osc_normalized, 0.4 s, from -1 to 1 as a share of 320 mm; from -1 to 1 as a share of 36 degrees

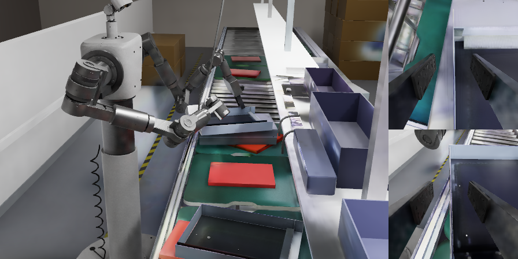R 326 312 168, -25 81 -54, 96 30 1, 48. L 534 587 160, 40 13 -91, 30 -96 -1, 47. Camera 518 -1776 872, -10 93 -34, 99 10 0

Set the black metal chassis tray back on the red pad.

[0.003, 0.003, -0.048, -0.002, 0.002, -0.004, 0.22, 0.001, 0.005, -0.045, -0.007, -0.010, -0.006, 0.22]
